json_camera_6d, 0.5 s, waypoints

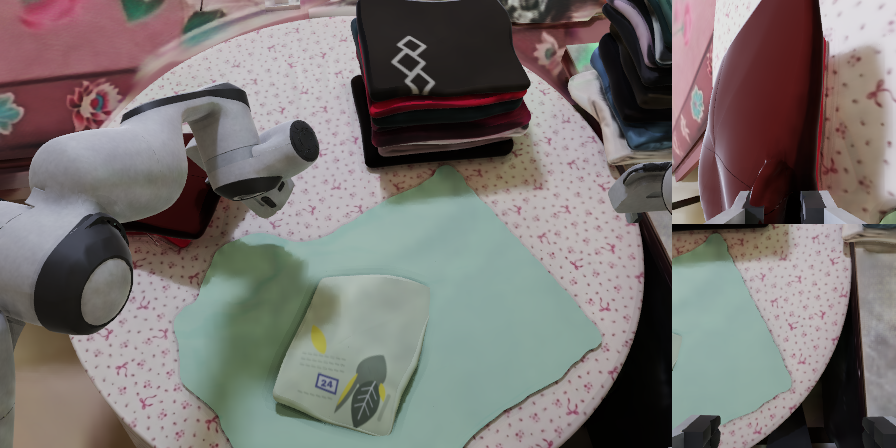R 480 -15 876, -1 51 86, 100 -6 5, 78. L -227 -74 1158, -63 20 75, 68 61 41, 18. Camera 1060, 0 -54 -84
{"right": {"position": [0.480, -0.015, 0.876], "rotation": [-0.081, -0.858, 0.507, 0.997, -0.063, 0.053], "gripper": 0.078}, "left": {"position": [-0.227, -0.074, 1.158], "rotation": [0.375, -0.764, 0.524, 0.678, 0.612, 0.407], "gripper": 0.018}}

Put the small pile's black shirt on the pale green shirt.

{"right": {"position": [0.480, -0.015, 0.876], "rotation": [-0.081, -0.858, 0.507, 0.997, -0.063, 0.053], "gripper": 0.078}, "left": {"position": [-0.226, -0.075, 1.158], "rotation": [0.379, -0.765, 0.521, 0.677, 0.613, 0.407], "gripper": 0.000}}
